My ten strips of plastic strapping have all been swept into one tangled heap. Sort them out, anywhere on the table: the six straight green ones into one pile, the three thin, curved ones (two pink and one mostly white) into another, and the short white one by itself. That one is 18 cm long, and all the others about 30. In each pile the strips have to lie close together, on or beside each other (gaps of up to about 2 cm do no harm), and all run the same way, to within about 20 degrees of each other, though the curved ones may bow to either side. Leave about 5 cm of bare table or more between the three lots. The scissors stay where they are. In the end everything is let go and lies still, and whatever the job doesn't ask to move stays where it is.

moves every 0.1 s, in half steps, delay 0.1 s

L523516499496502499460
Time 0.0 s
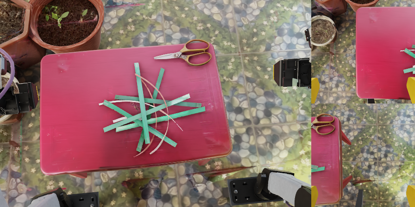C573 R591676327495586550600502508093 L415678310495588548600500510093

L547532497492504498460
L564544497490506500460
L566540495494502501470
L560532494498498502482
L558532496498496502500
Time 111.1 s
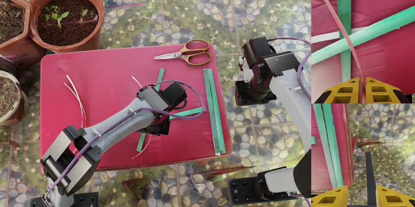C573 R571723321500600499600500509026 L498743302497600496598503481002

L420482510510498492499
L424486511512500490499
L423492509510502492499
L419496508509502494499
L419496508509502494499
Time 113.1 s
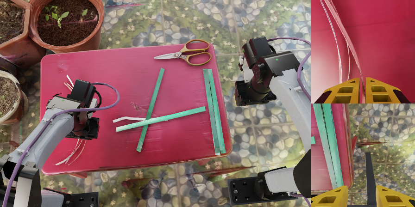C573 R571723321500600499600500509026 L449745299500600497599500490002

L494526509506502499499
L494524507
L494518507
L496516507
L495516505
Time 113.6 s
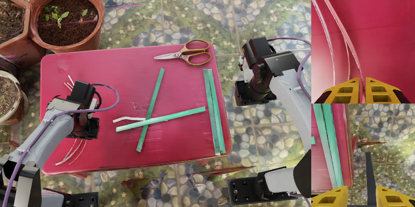C573 R571723321500600499600500509026 L449747300500600499599499489002

L495516503
L495516503
L496512501
L497508504
L498504502
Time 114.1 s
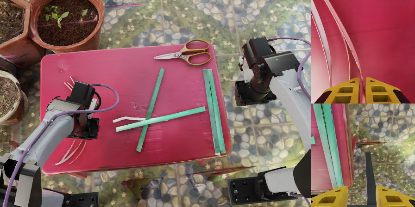C573 R571723321500600499600500509026 L448748300501600500599499489002

hold
hold
hold
hold
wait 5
L498500498500500502514
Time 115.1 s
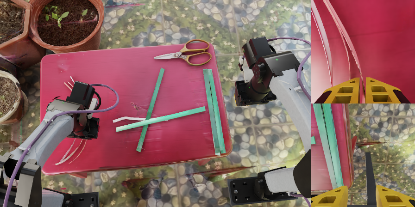C573 R571723321500600499600500509026 L448749301501600500599499488002

L498500498500500502509
L500500498500500500505
hold
hold
hold
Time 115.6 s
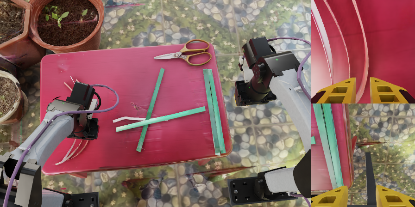C573 R571723321500600499600500509026 L448749300501600500599499488011

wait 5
R484508499500484500500 L500472500
R465516499500466500500 L500446500
R451524498500452500500 L496420501
R447530497500446500500 L493400507
R450532496500444500500 L475402501
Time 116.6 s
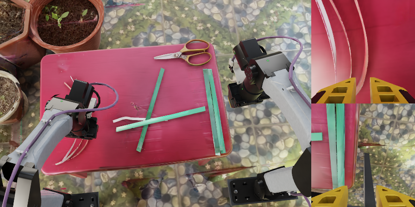C573 R566724320500600499597500524026 L448744300501600499599499489011

R450534494500444500500 L459412490
R451538492498444498500 L443428480
R453538492498444498500 L435436481496504501500
R453538492498442498500 L430444482498506500500
R455538491498442500500 L427448485498508500500
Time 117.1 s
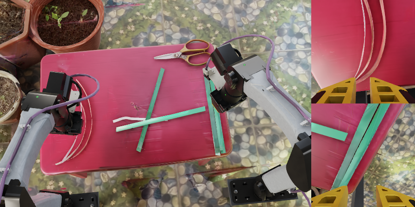C573 R554729320500600500583501555026 L438731300501600500600499492011

R453538490500442500500 L429450486500510500500
R453538492500442500500 L429450488502512500500
R453538492500442498500 L455458491502512500500
R453536492498442498500 L479468494504512501500
R450532494500440498500 L496474497504510501500
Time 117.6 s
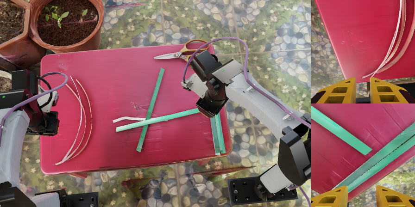C573 R544735318500600499559501581026 L425726298501600498600499493011

R447526497500440500500 L500476498504508501500
R444518503504440503500 L500476500504506501500
R440512506504442503500 L502476500506504501500
R440508506504442503500 L500480502
R438508504504440503500 L500486500
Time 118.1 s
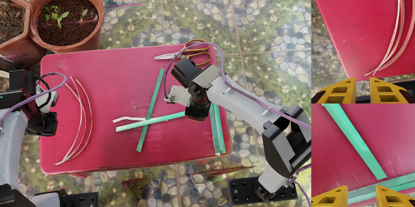C573 R534740317501600498528502596026 L424724298501600499599499489011

R459504502502456500500 L500494500
R465504501502460500500
R467502501502464500500
R465502499500464500500
R474502497500472500500
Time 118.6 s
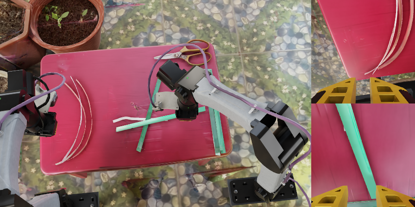C573 R525741317500600499502501600026 L424723298501600500599499489011

R480502496500474498500
R485502495498476498500
R482502496498476498500
R485504495498478498500
R487504493499478496500
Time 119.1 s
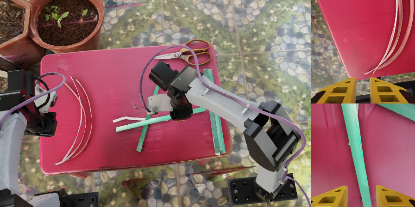C573 R520741317499600500488500599026 L424723298501600500599499489011

R485504493499478496500
R489502494499482496500
R497502493497488495500
R505502495497492495500
R507502493497494495500
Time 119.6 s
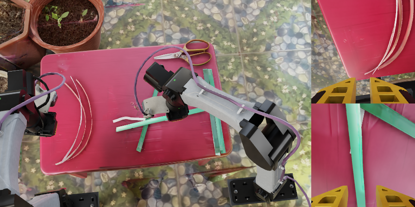C573 R517741317499600500480500598026 L424723298501600500599499489011

R507502493497496495500
R507502493497496495500
R507502493497496495500
R507502493497498495500
R507502495
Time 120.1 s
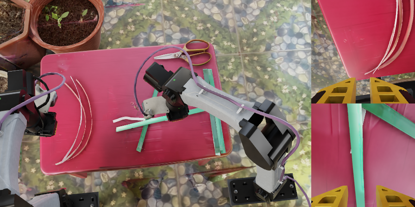C573 R517741316499600499478500597026 L424723298501600500599499489011

R505500497
hold
hold
hold
hold
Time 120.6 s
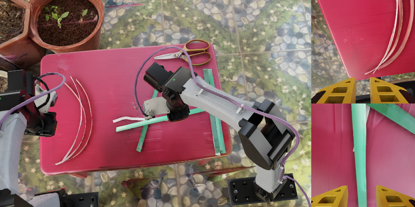C573 R518741316501600498478502597026 L424723298501600500599499489011

R498516498500500500512
R497532495500500500512
R495544495500500500506
R495550495
R495548497
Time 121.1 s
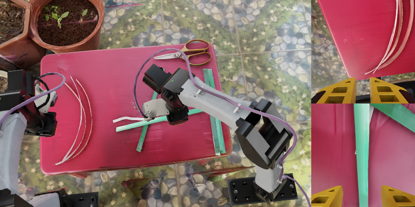C573 R518745315502600497477504597038 L424723298501600500599499489011

R493542503
R493536505505502505500
R493534505505502505500
R495534503503504505500
R495532503
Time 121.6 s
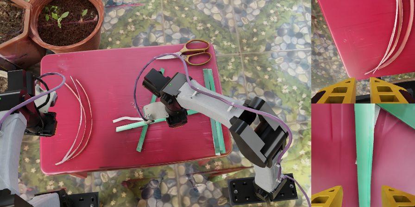C573 R518749314502600497476503597038 L424723298501600500599499489011

R497532504
R498526502
R498522502
R498518502
R500516502
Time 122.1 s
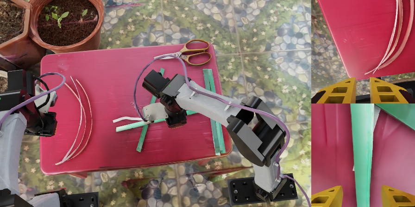C573 R517751315502600498476503597038 L424723298501600500599499489011

R500516500
R500516500
R500512502
R497506504
R497504504
